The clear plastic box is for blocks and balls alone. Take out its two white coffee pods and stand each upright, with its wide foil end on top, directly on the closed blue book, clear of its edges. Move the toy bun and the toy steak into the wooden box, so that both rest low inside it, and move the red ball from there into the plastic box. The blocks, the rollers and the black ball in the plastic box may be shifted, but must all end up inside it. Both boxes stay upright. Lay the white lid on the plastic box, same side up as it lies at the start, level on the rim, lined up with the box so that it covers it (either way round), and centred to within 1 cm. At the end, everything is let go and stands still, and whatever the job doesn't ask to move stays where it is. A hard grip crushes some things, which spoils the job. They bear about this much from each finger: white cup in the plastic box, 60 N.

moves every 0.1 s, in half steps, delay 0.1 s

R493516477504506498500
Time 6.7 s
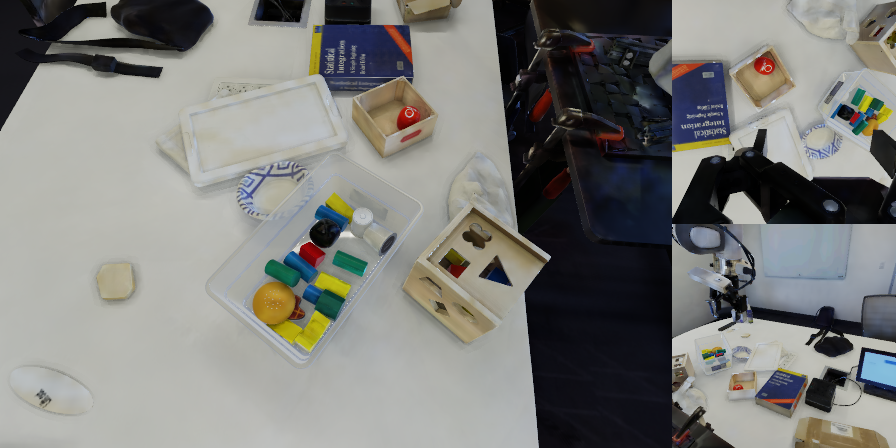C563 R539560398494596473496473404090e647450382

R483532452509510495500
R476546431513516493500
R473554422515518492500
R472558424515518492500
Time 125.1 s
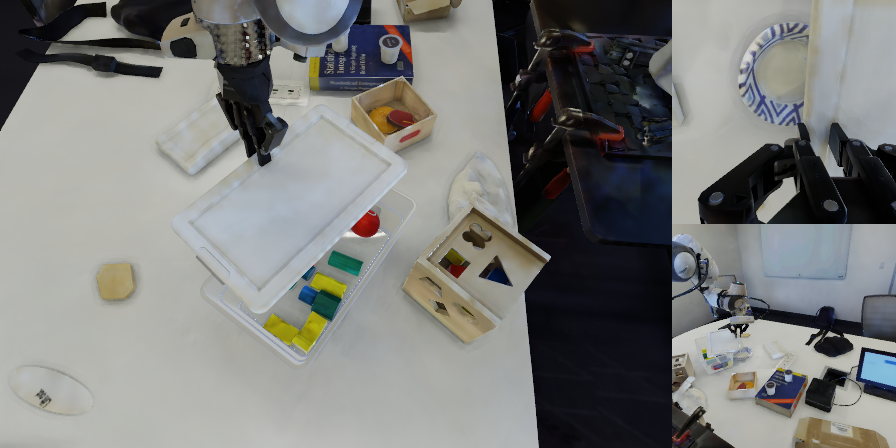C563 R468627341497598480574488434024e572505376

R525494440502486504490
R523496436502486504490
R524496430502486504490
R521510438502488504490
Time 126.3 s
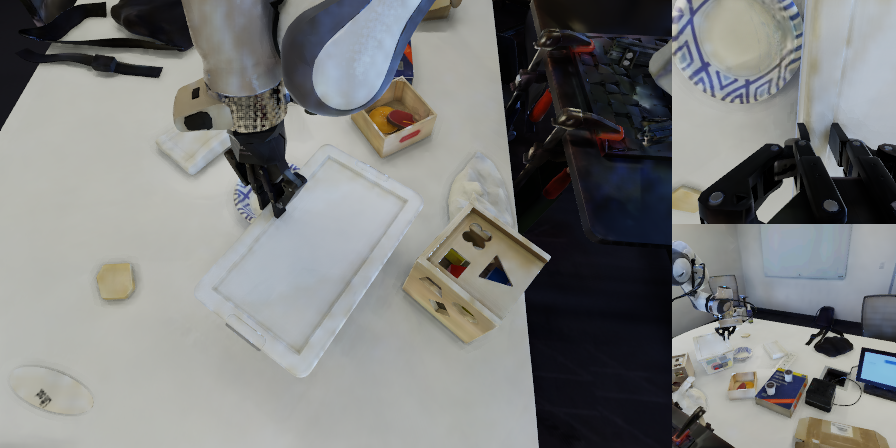C563 R474633322500598480582489443024e571508368

R491512505
R491508505
R491506505
R491504505501500506514
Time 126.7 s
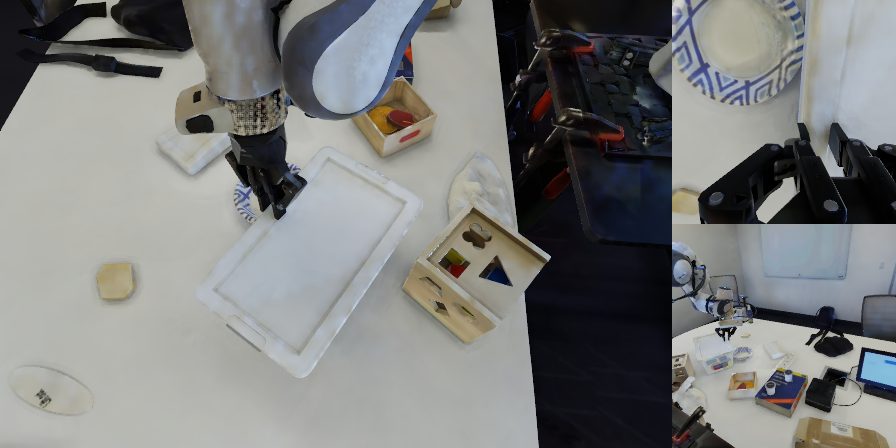C563 R474634322499598480581489443024e570509368

R493504505502500504508
R498504504502500502508
R502504502
R504484500
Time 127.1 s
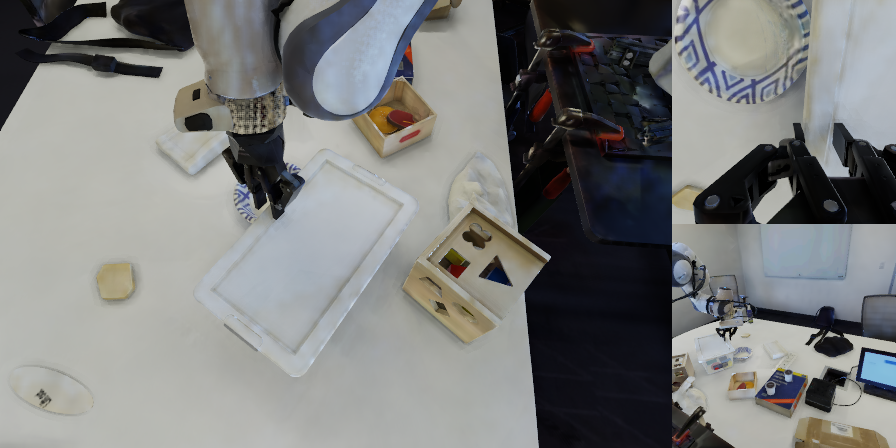C563 R473634323497598480581491443032e571509368

R504462498
R516434518
R530408538
R554414558500500498540
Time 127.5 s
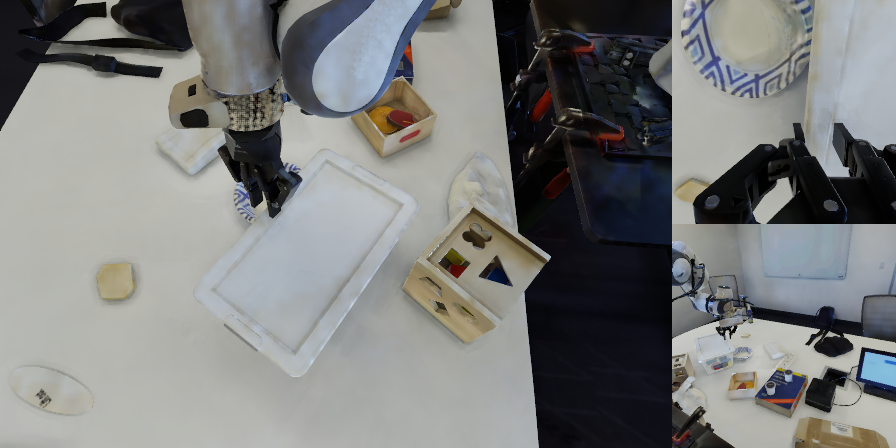C563 R471630323495598481582493443032e572506369

R571430570498500496540e544392535
R579450569499498494540
R576466559498498496530
R566476544498498496521
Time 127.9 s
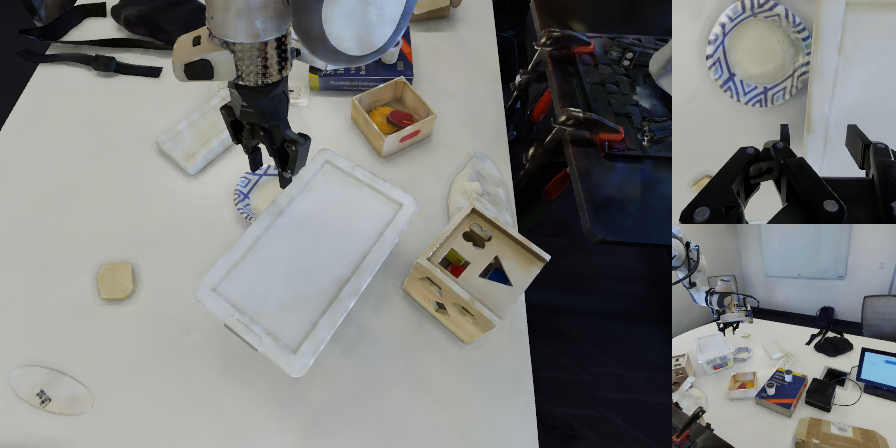C563 R476622333496598482581493442064e575496372

R559478533496498498511
R549480528
R544480523
R542478521
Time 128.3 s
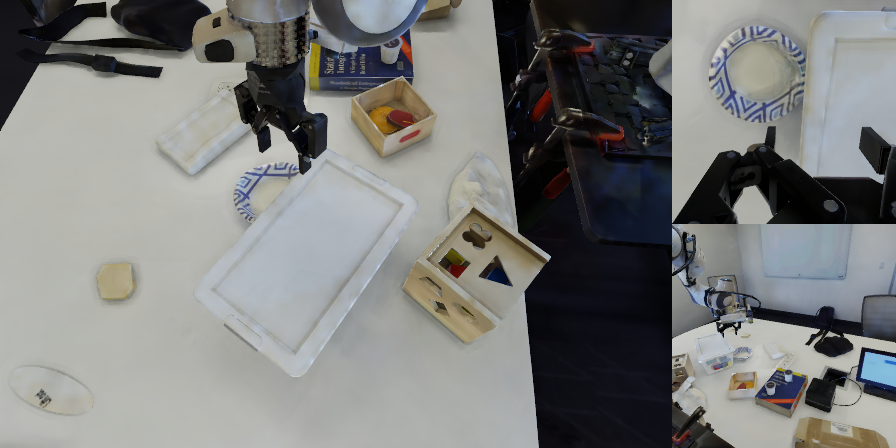C563 R480621337496598482581493442075e577492374

R538478516
R539478514
R537480514
R535480510
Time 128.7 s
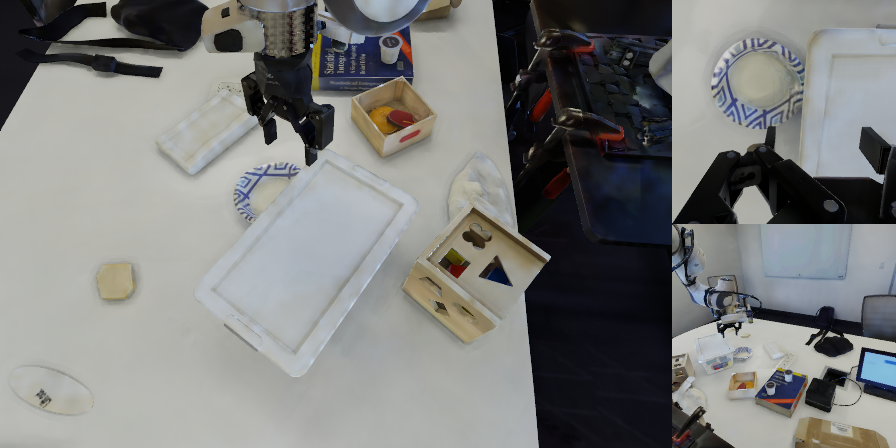C563 R482621340496598482581493442075e579489376

R530482505
R528482501
R524484499
R524484499
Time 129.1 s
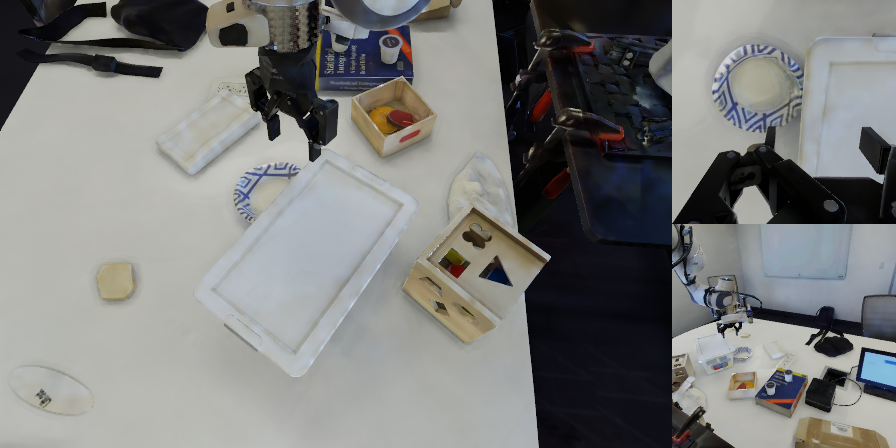C563 R483620341496598482581493442075e580488376

R522486498
R522486498
R518486498
R514488498
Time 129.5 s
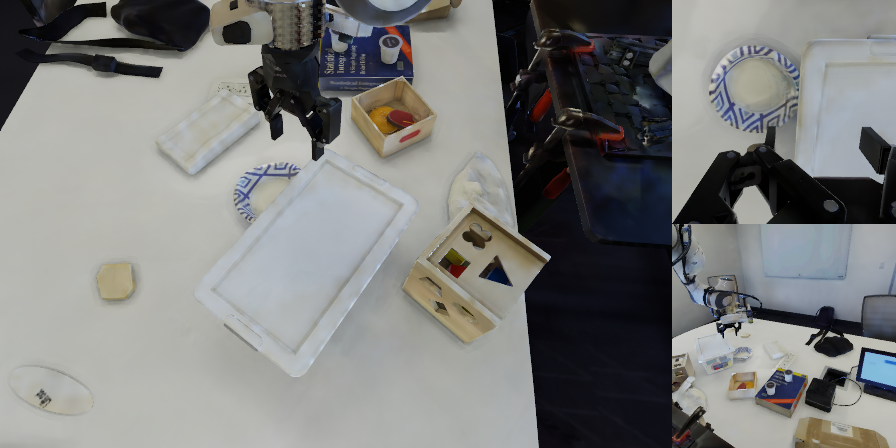C563 R485619341497598481582492443075e580487377

R508492499
R504498498
hold
R498504498
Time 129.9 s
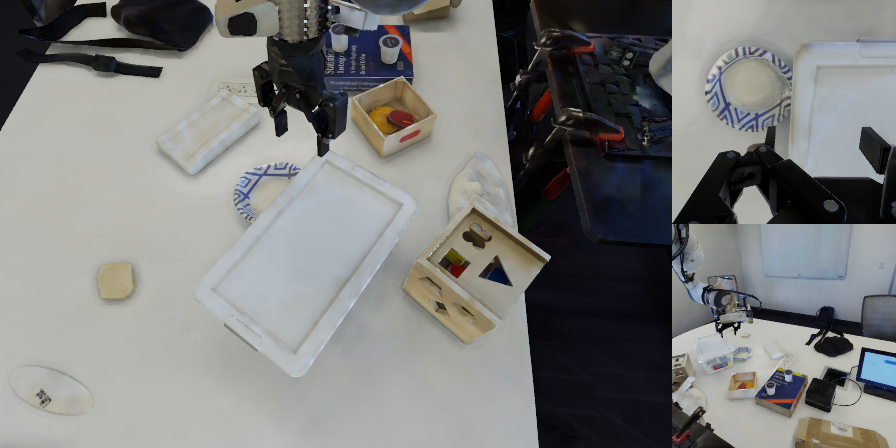C563 R487618341497598480582491443075e581485377

R496504500
R494504499
R494502499
R494504499
R496504500
R496504500
R496504500
R496504500
R496504500
R496504500
R496502500
R496502500
R494500499
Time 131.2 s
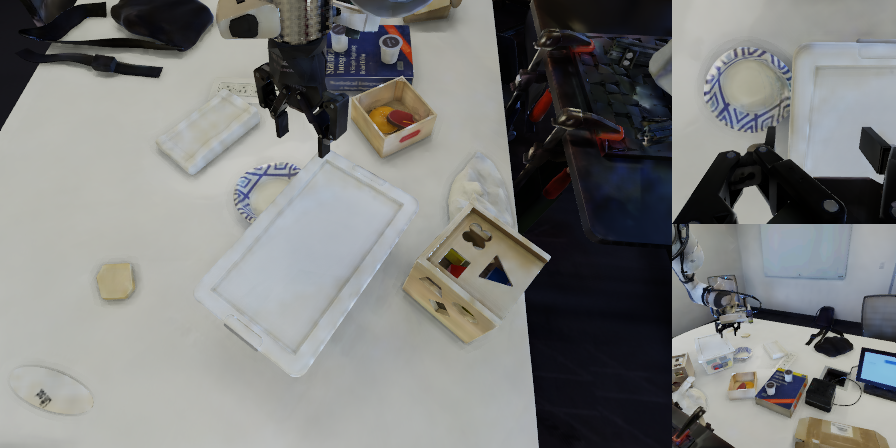C563 R487618341497598480582491443075e581486377

R496500500
hold
hold
hold
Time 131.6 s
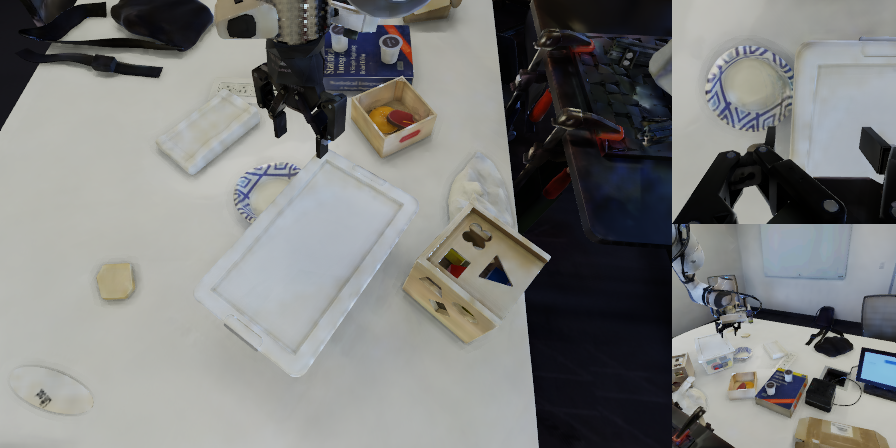C563 R486618341497598480582491443075e581486377

done
